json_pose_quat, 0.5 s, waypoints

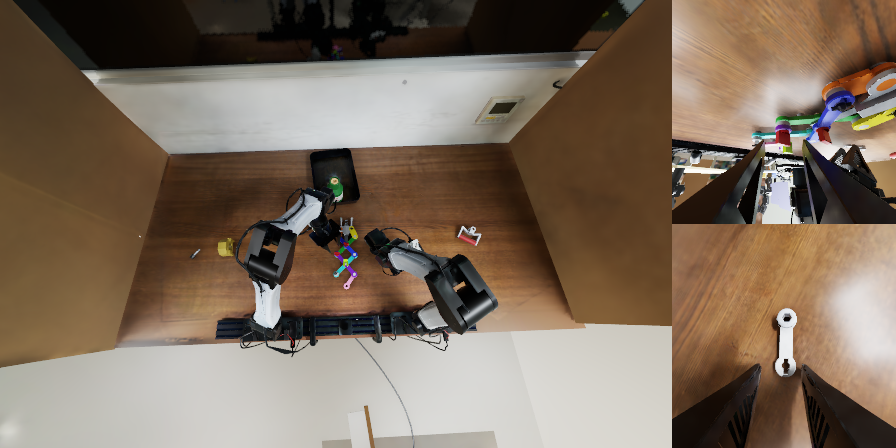R 234 -215 18, 21 -46 -86, -93 -38 -2, 41. L 273 37 59, -40 -30 -87, 60 -80 0, 39. Camera 28 26 910, 37 0 -93, -4 -100 -1
{"right": {"position": [0.234, -0.215, 0.018], "rotation": [0.138, 0.799, -0.541, 0.222], "gripper": 0.041}, "left": {"position": [0.273, 0.037, 0.059], "rotation": [0.081, 0.916, 0.306, -0.244], "gripper": 0.039}}

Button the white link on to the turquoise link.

{"right": {"position": [0.230, -0.217, 0.016], "rotation": [0.145, 0.799, -0.540, 0.220]}, "left": {"position": [0.273, 0.037, 0.058], "gripper": 0.040}}
